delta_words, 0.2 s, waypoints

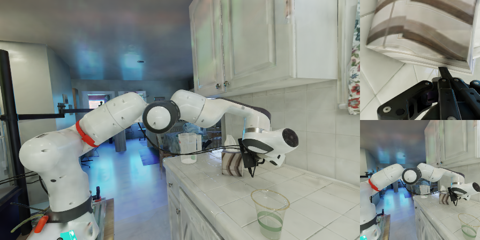R 354 291 799, -9 49 87, 0 -87 49, 0. Camera 388, 0 7 100, 100 7 0

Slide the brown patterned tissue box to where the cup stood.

R right 1 up 1 away 7 tipaway 1 ccw 1 tipright 2
